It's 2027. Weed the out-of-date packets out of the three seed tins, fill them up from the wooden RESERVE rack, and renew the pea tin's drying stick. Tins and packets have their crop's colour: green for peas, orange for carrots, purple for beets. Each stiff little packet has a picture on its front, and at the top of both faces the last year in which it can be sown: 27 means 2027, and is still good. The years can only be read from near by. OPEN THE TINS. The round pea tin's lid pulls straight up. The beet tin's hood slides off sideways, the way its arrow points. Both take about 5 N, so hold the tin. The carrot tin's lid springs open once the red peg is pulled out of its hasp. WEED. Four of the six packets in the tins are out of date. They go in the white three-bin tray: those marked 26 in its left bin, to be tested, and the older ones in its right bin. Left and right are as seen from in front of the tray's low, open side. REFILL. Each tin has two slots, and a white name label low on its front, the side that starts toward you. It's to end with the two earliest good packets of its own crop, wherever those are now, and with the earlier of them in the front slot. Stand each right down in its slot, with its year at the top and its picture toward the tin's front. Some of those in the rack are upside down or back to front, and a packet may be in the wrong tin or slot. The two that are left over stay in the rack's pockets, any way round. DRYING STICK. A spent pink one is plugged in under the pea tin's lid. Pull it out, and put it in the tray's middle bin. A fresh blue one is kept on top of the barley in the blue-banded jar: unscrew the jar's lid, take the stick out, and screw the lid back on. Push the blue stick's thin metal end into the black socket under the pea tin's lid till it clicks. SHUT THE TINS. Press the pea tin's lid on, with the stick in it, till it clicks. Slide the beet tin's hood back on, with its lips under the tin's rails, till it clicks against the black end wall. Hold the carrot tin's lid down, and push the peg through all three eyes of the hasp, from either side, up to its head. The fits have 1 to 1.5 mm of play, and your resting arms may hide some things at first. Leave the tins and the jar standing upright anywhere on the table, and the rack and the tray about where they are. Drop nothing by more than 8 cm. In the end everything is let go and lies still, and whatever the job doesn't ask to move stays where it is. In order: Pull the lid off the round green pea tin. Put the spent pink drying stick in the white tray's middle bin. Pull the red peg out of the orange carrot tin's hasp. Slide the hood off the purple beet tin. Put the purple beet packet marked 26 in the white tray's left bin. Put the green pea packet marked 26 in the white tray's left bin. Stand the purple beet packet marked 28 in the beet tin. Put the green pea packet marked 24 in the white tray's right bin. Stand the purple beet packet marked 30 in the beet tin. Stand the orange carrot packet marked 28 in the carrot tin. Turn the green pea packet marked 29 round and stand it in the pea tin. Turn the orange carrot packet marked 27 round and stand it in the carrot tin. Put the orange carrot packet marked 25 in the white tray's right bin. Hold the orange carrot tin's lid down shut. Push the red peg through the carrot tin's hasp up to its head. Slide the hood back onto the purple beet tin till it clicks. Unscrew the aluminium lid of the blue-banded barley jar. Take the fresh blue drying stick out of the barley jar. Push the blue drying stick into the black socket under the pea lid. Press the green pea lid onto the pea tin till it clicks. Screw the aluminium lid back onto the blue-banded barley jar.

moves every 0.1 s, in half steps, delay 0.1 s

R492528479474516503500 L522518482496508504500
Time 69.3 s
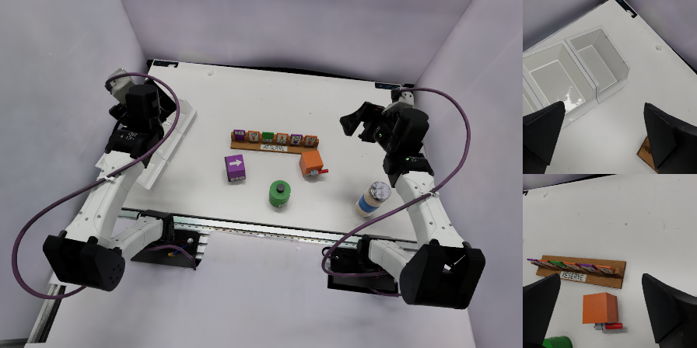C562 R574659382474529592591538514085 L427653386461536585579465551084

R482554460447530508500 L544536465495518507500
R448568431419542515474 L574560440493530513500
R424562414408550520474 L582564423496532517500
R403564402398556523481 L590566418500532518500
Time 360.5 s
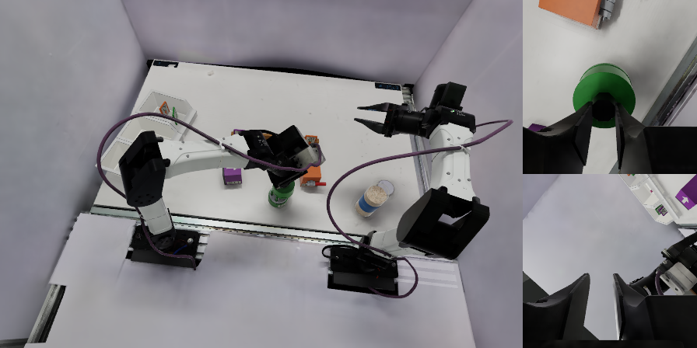C562 R569641373425539553488571431024 L526690346548586517532501405024

L483550494497500508490
L479556494495500511490
L477560492495500511490
L475558493495500513490
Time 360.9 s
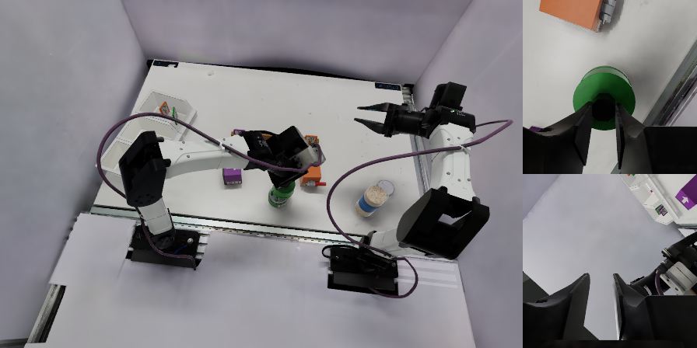C562 R569641373425539553488571431024 L527690346549585518533501406024

L473558491496502515490
L469556489494502515490
L469556489494502517490
L469554489494502517490
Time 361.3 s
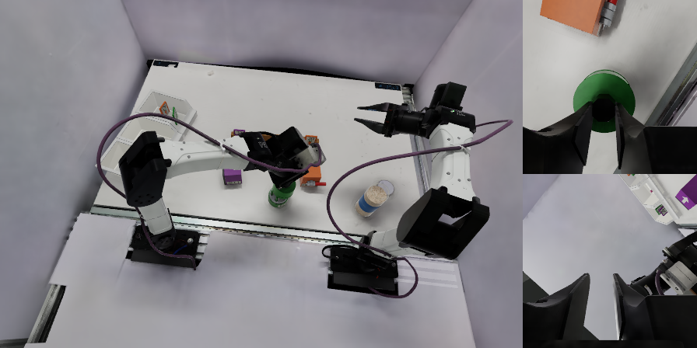C562 R569641373425539553488571431024 L528691346551584519533501406024

L466554488494502517490
L467554490494502517490
L467554490494502517490
L469544489492502519490
L471532489492502521490
L481518492492502519490
L492502497494502517490
L492494497496504504490
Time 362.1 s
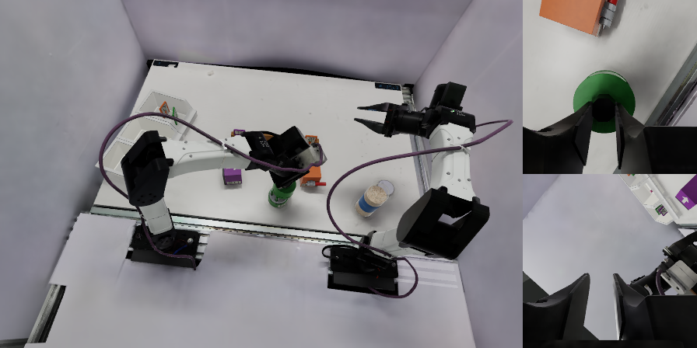C562 R569641373425539553488571431024 L528691347548586517533501406024

L493482495501506490490
L475488489504508479490
L458490482507508469490
L462488482505508473490
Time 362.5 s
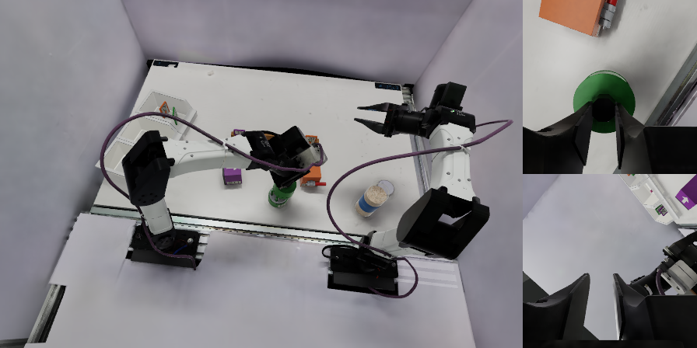C562 R569641373425539553488571431024 L527691345553583518532500405024

L477490492502508484490
L500492502503506490490
L500502502501508494490
L496504500500506498490
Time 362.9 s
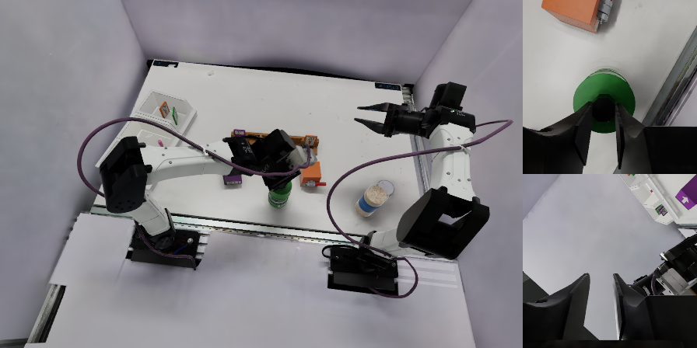C562 R569641373425539553488571431024 L525688344558579520532500405024

L494506499500506498490
L492508499
L492506497
L496498496
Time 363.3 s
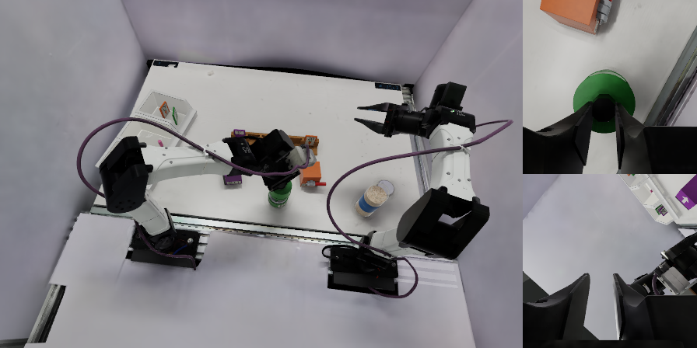C562 R569641373425539553488571431024 L524691344558579518530499405024

L500490500
L502488500
L500492500
L500498502
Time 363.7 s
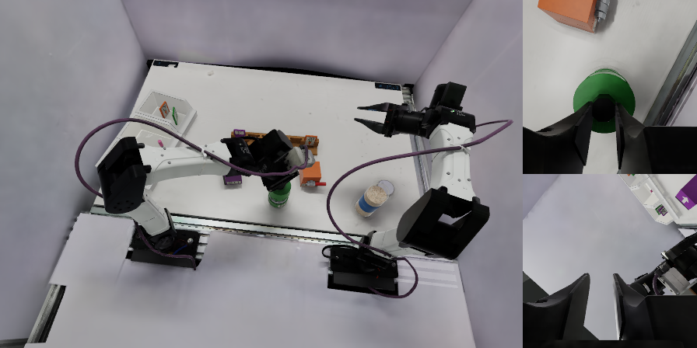C562 R569641373425539553488571431024 L524689344560578518529499404024

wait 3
L504514502
L506524503502500498490
L506528503
L502534502
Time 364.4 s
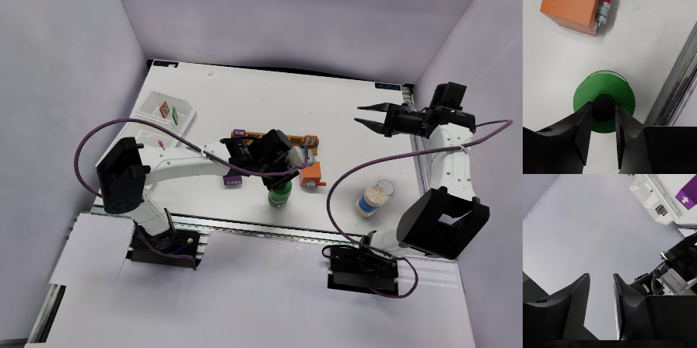C562 R569641373425539553488571431024 L524690344561577518529499404024

L502530502
L502530502
L500532502
L500534500498500504490
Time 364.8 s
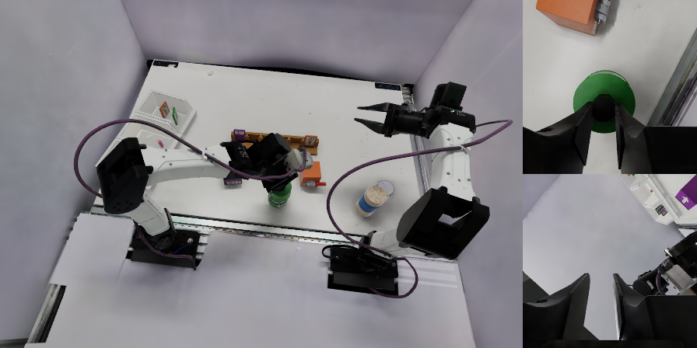C562 R569641373425539553488571431024 L524693344562577519529500404024

L500534500497500506490
L498534500497500506490
L498534498497500506490
L496530498497500506490
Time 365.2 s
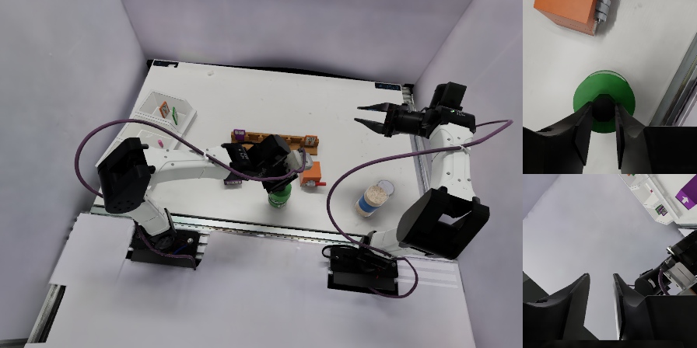C562 R569641373425539553488571431024 L524694345562577519530500404024

L498526498497500506490
L498524498497500506490
L498524498497500506490
L498524498497500506490
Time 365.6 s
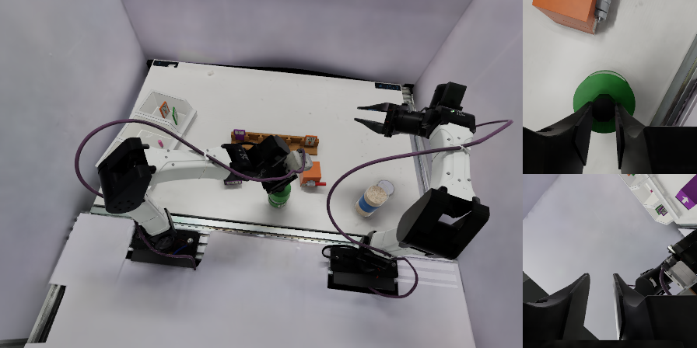C562 R569641373425539553488571431024 L524695345561577519530500404024

L498522498
L498514498
L500504498
L500504498
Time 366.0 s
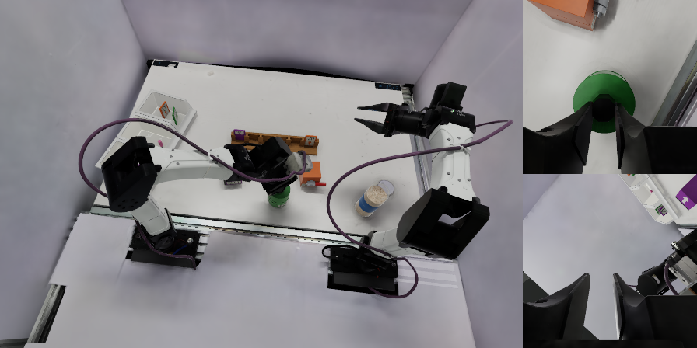C562 R569641373425539553488571431024 L524697344560578518529499404024

L498504500
L498504500
L500504498
L500502498
L500502500
L498502500
L498498500
L498494500
L498490496
L497488494
L497490494
L497490494
L497490494
L497490494
L497490494
L498490496
L498488498
L498488498
L498488498
L498490498
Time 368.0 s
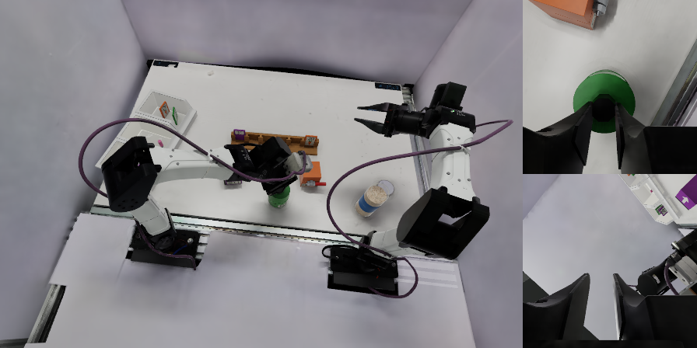C562 R569641373425539553488571431024 L524697344559579517529499404024

L498490500
L500490502
L504490502
L506492503
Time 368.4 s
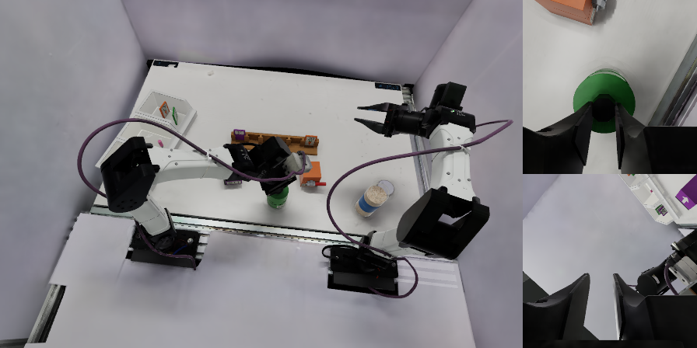C562 R569641373425539553488571431024 L522697344558580517530499404024

L506492503
L508492503
L508492503
L508494503
L508494503
L506494503
L506494503
L506494503
L506496503
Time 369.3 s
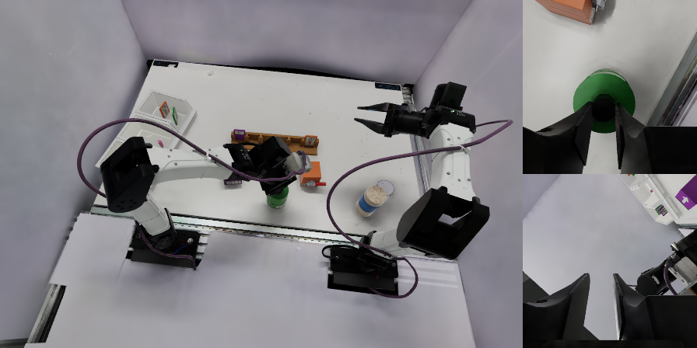C562 R569641373425539553488571431024 L523696344558580517530499405024

L504496504
L504498502
hold
hold
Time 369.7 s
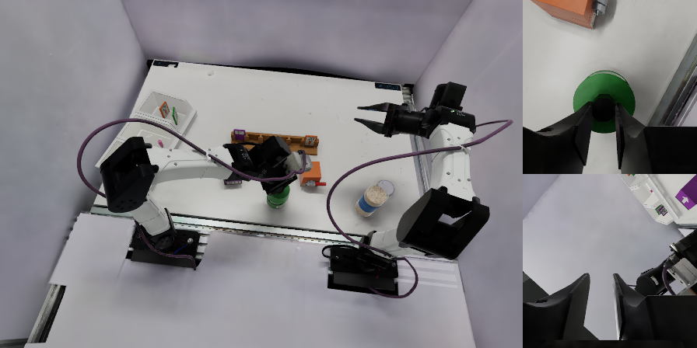C562 R569641373425539553488571431024 L523696344559579517530499405024

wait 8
L500504500
L502506500
L502510500
L500514500
L500514500
L498514498
L498516498
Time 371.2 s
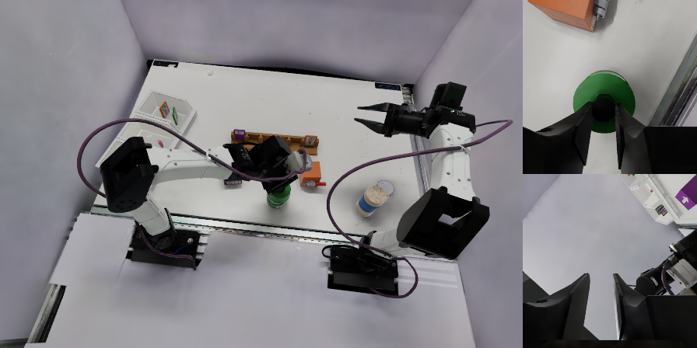C562 R569641373425539553488571431024 L524695344560578518530499404024

L498516498
L498516498
L498516498
L496516498
L496516498
L494518497
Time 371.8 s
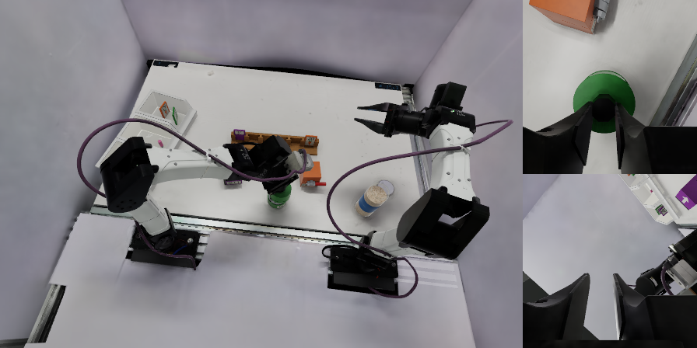C562 R569641373425539553488571431024 L525695345561577518530499404024

L494518497
L492516497
L492512497
L494506497
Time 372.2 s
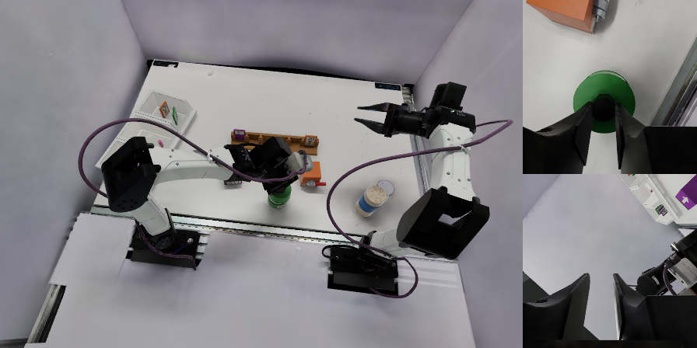C562 R569641373425539553488571431024 L525696344561578518530499404024

L494506497
L494506497
L494506497
L494506497
L494506497
L494506497
L494506497
L494506497
L496500498
L496494500
L494492497
L489490495
L489492495
L489492495
L489492495
L489492495
L489492495
L491492495
L494490497
L502486502
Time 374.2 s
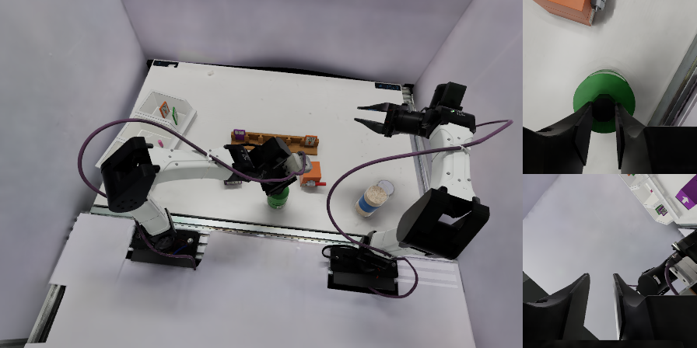C562 R569641373425539553488571431024 L522697343558580517530499405024

L506486503
L511486505504502496490
L511486505505502493490
L511486505505502493490
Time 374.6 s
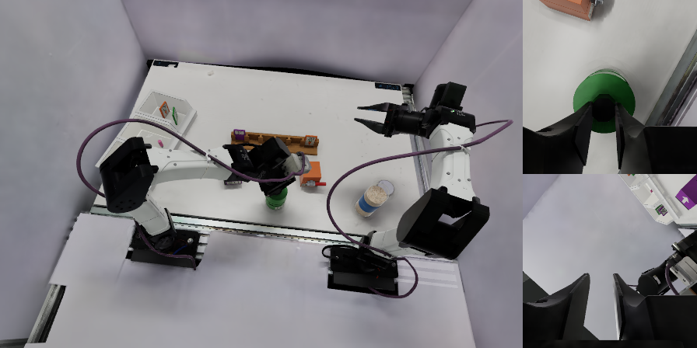C562 R569641373425539553488571431024 L522697343557580517530498405024

L511488505504502496490
L511490507504502496490
L511492507
L511492507
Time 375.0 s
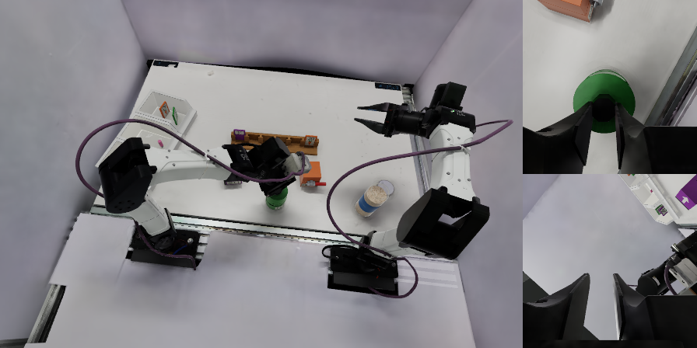C562 R569641373425539553488571431024 L522696343558580517529499404024

L511492507
L511492505
L511492505
L509494505
L504498504
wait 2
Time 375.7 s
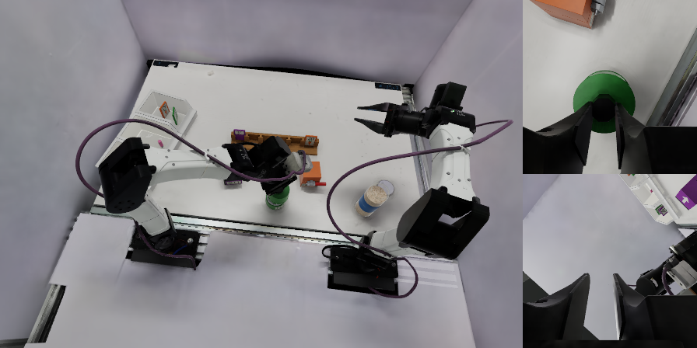C562 R569641373425539553488571431024 L523695344559579517529499404024

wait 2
L502506502
L504510502500500498490
L504514502
L502520502500498500490
L498522500
L494524497
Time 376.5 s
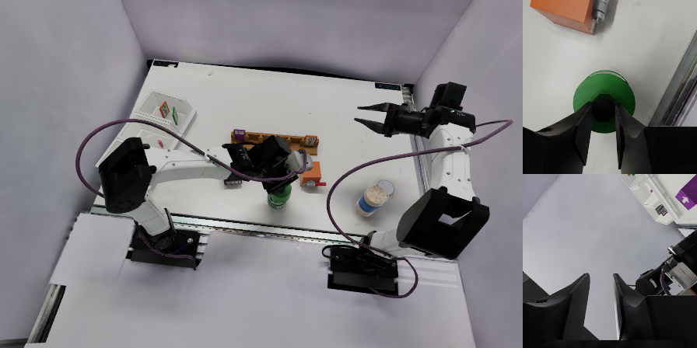C562 R569641373425539553488571431024 L525694344562577518529500404024

L492526497497498506490
L489526495497498506490
L489526495497498506490
L489524495497498506490
L489524495497498506490
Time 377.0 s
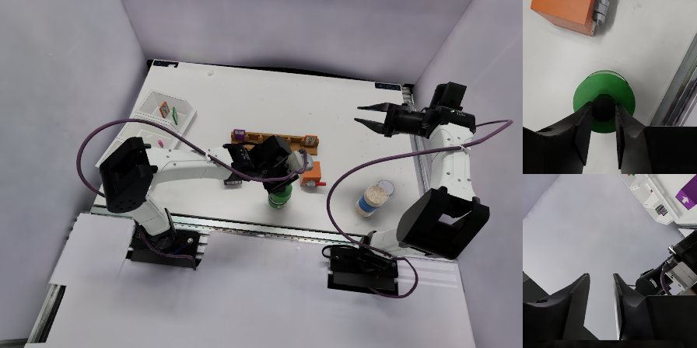C562 R569641373425539553488571431024 L525695344561577518529500404024

L489520495496498504490
L489516495
L494508497
L494506497
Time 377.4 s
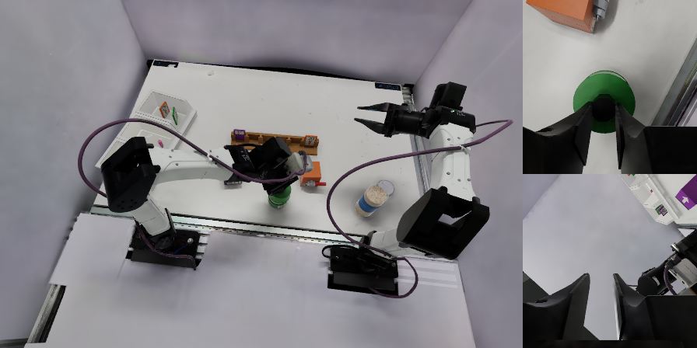C562 R569641373425539553488571431024 L524696344560577518529500404024

L494506497
L494500499
L496492500
L492492497
L487490489
L489490489
L487490491
L487490491
L487490491
L487492491
L487490491
L489490493
L496490496
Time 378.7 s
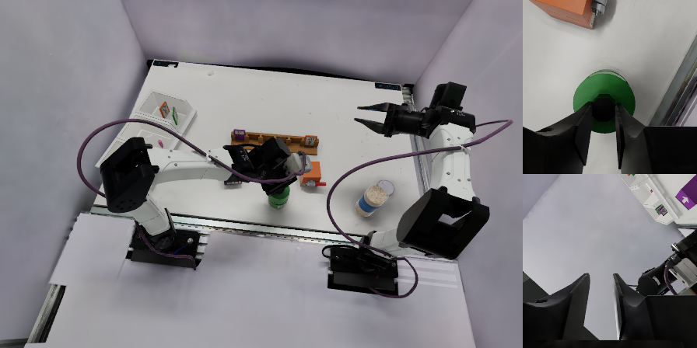C562 R569641373425539553488571431024 L523696344559579518530499405024

L500492498
L504492502
L506494501
L506494501
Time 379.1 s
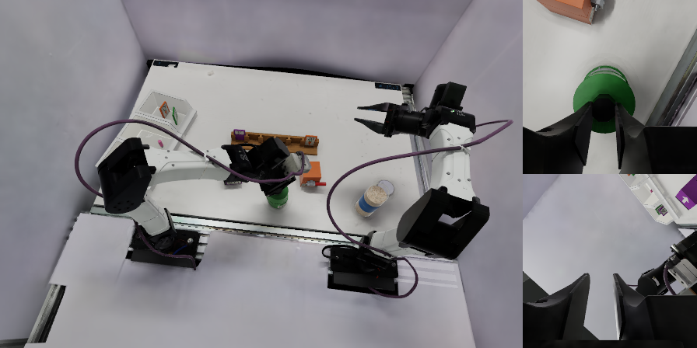C562 R569641373425539553488571431024 L522696343559579518530499405024

L506494501
L506494501
L504494502
L504494504
L504494504
L504496504
L504496504
L504496504
L504496504
L504496504
L504496504
L504496504
L504496504
L506500503
L511502505
L511508505
L509514505
L506514503
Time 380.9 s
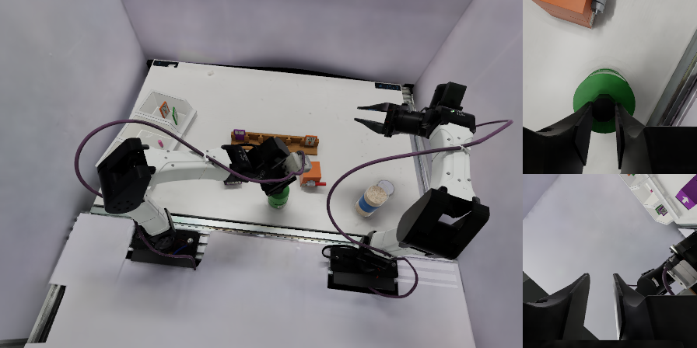C562 R569641373425539553488571431024 L523695344560578518530499405024

L504516502
L502518500
L500520500
L500520500
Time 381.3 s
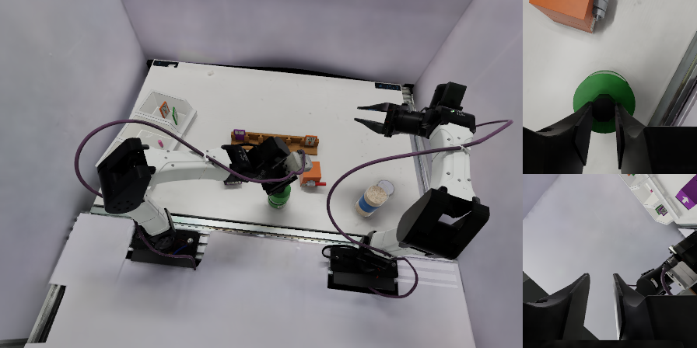C562 R569641373425539553488571431024 L524695344561577519530499405024

L498520500
L498514500
L498508500
L498506498
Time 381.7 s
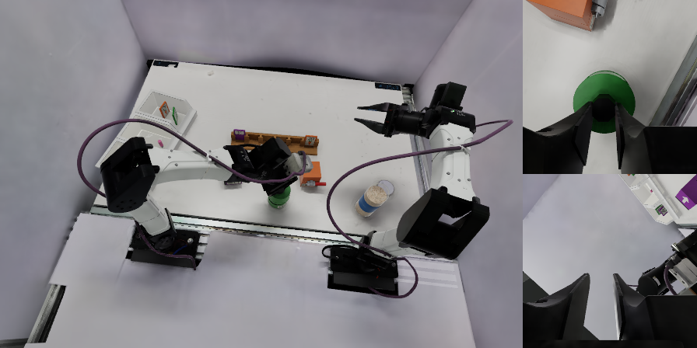C562 R569641373425539553488571431024 L524696344560578518530499405024

L498506498
L498506498
L498506500
L498504500
L498506500
L498504498
L498504498
L498500500
L498494502
L496492500
L494490497500502502490
L494490497
L494490497
L494490497
L494490497
L496490498
L498488500
L500488500
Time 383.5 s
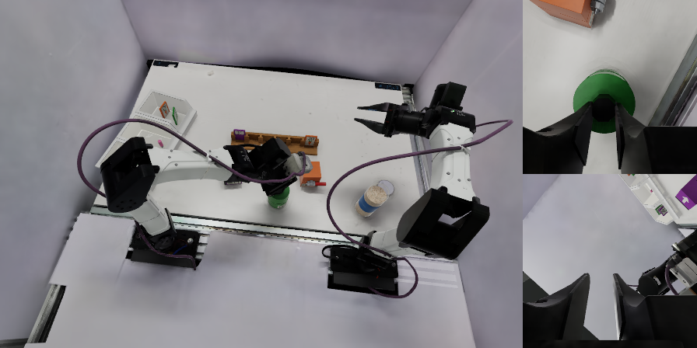C562 R569641373425539553488571431024 L523697344559579518529499404024

L500488500
L500490500
L502490500
L502492500
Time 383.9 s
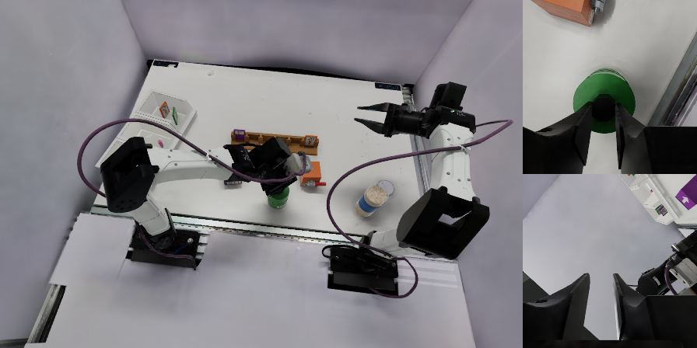C562 R569641373425539553488571431024 L523696343558579517529499404024

L502492502
L502492502
L502494502
L504496502
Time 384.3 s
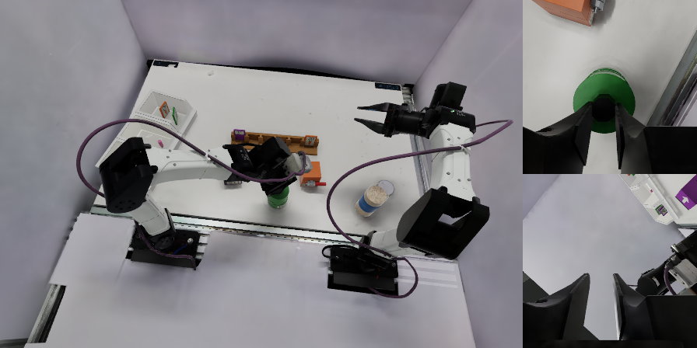C562 R569641373425539553488571431024 L523696343559579517529500404024

L502498502
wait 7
L504502500
L506506499
L504510498
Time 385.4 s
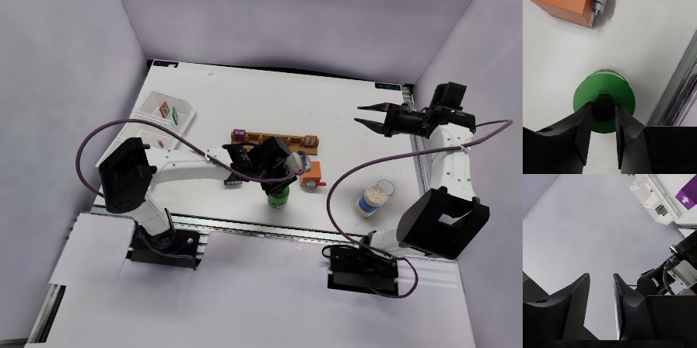C562 R569641373425539553488571431024 L523695344560578518529500404024

L500516498
L498518496
L494520497
L491522495
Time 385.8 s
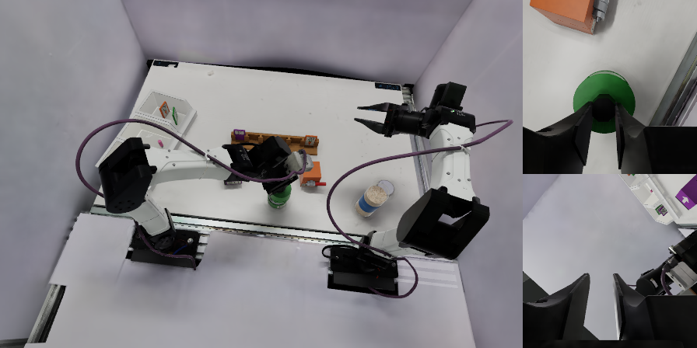C562 R569641373425539553488571431024 L525694344561577519529500404024

L489522493497500506490
L489522493497500506490
L489522493499500506490
L489522493499500506490
L491520495499500506490
L493514495
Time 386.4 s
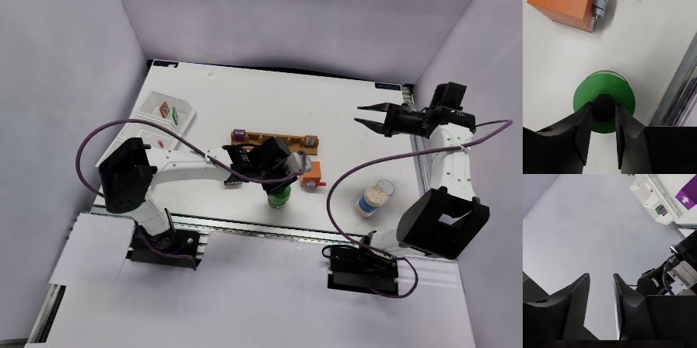C562 R569641373425539553488571431024 L524696343560578518529500404024

L498508498
L498508498
L498508500
L498506500
L498506500
L498506500
L498504500
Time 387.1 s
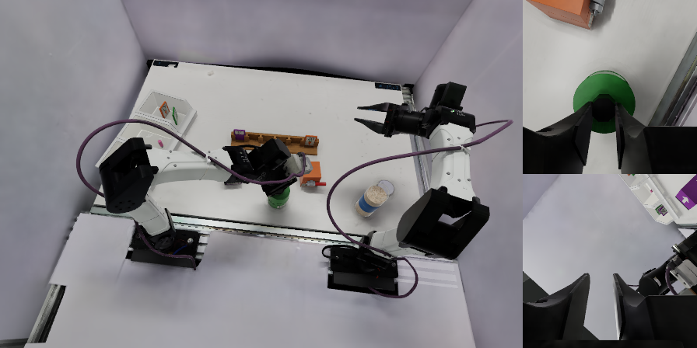C562 R569641373425539553488571431024 L523697343560578518529500404024

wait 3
L494510497498500504490
L487520495497500506490
L481528492495500511490
L475536489493500513490
L470544487492500517490
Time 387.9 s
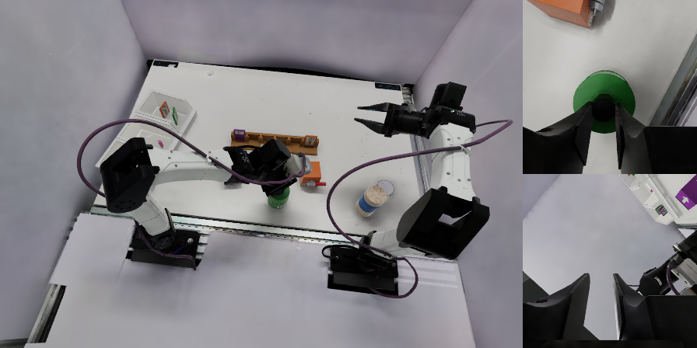C562 R569641373425539553488571431024 L523697343560578518529500404024

L464552484490500519490
L462554482490500521490
L458560480488500523490
L458558480488500523490
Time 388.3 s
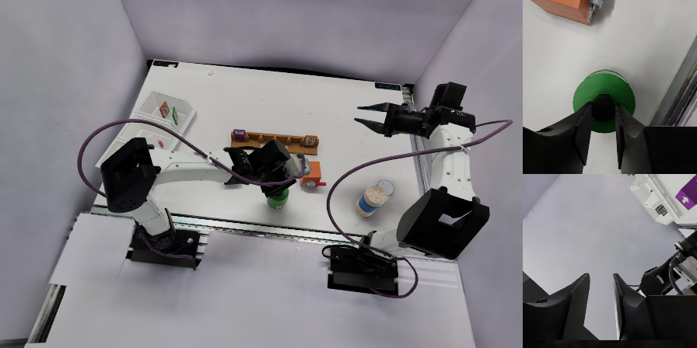C562 R569641373425539553488571431024 L523698343559579518529500404024

L458558480488500523490
L458558480488500523490
L458558480488500523490
L458558480488500523490
L458558480488500523490
L458558480488500523490
L458558480488500523490
R523538485514482464500 L470542487492500517490
R547574473530466428500 L483524492495498511490
R589614464535446392500 L492512497496498504490
R618646457532432372500 L500500500500498500490
R629652448520422369540
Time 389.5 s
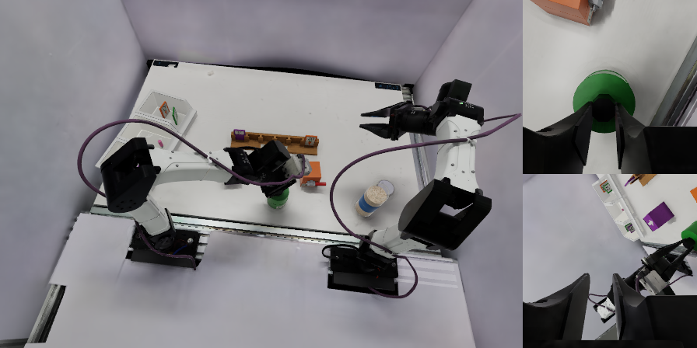C562 R577651371434557549525579444024 L523698343559579518529500404024

R636650439512414370540
R634638437501406379540
R632628439494402390515
R628620452489404401510 L500502500500500500518
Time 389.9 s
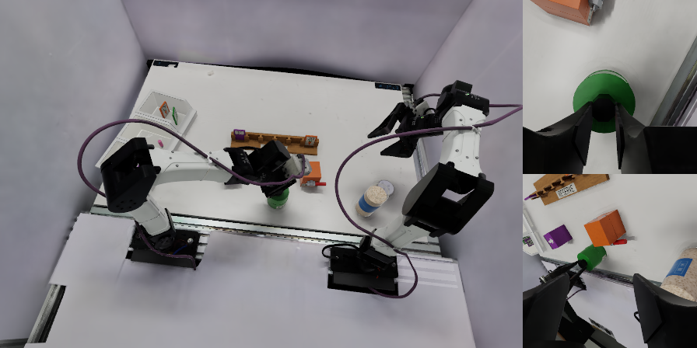C562 R594670364459585533580551469074 L523698343559579518529500404024

R623618465486406407500 L500502500500500500518
R607616468481410420500 L500502500500500500517
R598612473478414430500
R585604483480428442500 L496468498
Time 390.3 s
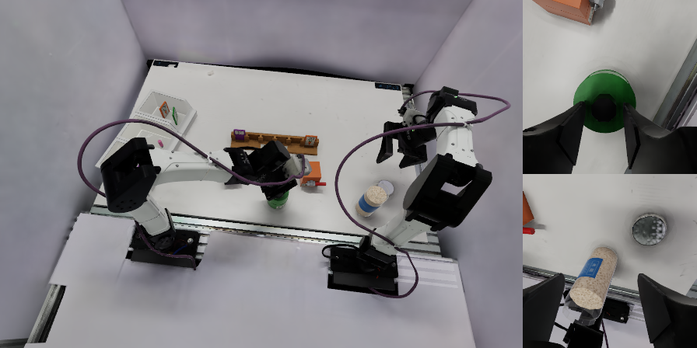C562 R607686359483597514598517505076 L523699343559579518529501404041

R573598488481438452500 L490436497498500500500
R554600494486454463500 L506424495501496494500
R540604500489466473500 L530410497506494481500
R526598497490480483500 L582414499515488456500
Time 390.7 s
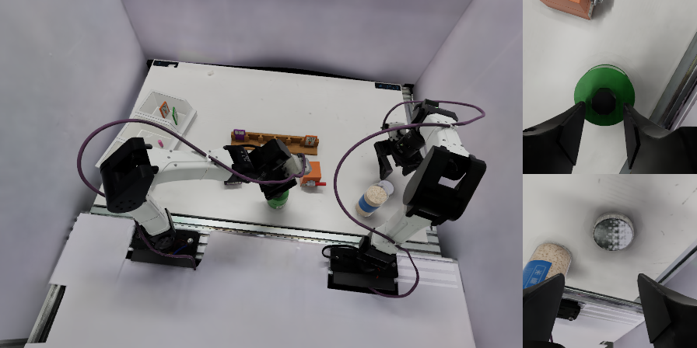C562 R613699356494600505596504527076 L522696343557580518529501404041

R517588494493486487500 L623424501524484439500
R514558498495492490500 L647444498525486431540
R512532501497492490500 L644472494523488433540
R513514505497494492500 L626496494518490442531
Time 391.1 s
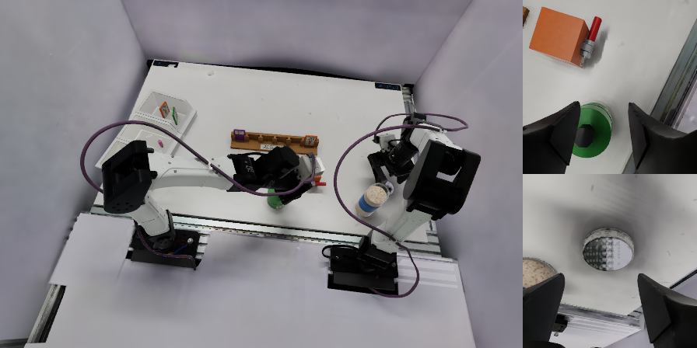C562 R614710355497600502595502531076 L540690339574561527532503405079

R510510501497494492500 L614496496516490446500
R510510495495496492500 L606484497516492446500
R508510495493496493500 L602474497514492446500
R505510493493496495500 L592478496513492450500
